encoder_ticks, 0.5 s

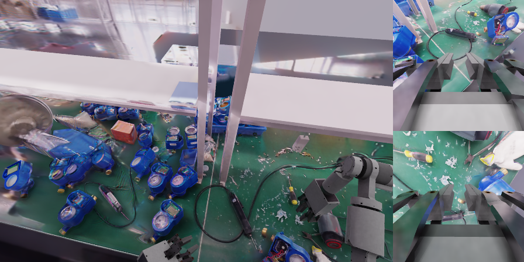R joints 102 -98 -52 -108 -5 115 67, 409 -442 170, 1 0 -100, -100 -4 -1, 21. L joints 108 103 -38 -93 38 36 -25, 301 12 172, 47 -60 -65, -79 -62 0, 24. Torso joints 88. Base. Camera 106 -2 954, 71 -1 -71, 0 -100 1
3205,936,1452,816,1987,3360,2815,21,3281,3224,1611,987,2479,2462,1769,24,88,0,0,2048

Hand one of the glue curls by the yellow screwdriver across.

3206,936,1452,815,1987,3360,2814,21,3281,3224,1611,987,2479,2462,1769,23,88,24,6,2053
